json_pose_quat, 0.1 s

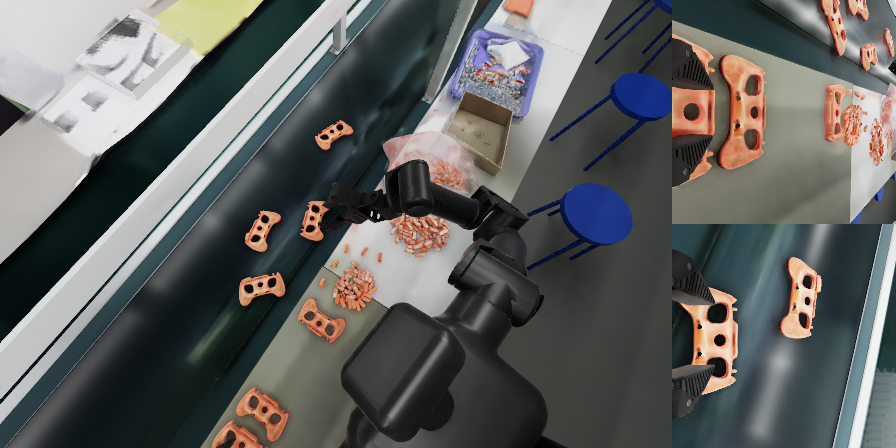R 433 -231 90, 58 32 -75, 49 -87 1, 58. L 176 398 41, 12 -81 -58, -99 -15 0, 42. Camera 164 23 1018, 22 -26 -94, -75 -66 0
{"right": {"position": [0.433, -0.231, 0.090], "rotation": [0.086, -0.906, -0.236, -0.341], "gripper": 0.058}, "left": {"position": [0.176, 0.398, 0.041], "rotation": [0.298, 0.672, -0.582, 0.348], "gripper": 0.042}}

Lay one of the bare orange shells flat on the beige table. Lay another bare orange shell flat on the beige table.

{"right": {"position": [0.433, -0.232, 0.088], "rotation": [0.087, -0.907, -0.234, -0.338], "gripper": 0.059}, "left": {"position": [0.176, 0.398, 0.036], "rotation": [0.297, 0.672, -0.582, 0.347], "gripper": 0.028}}
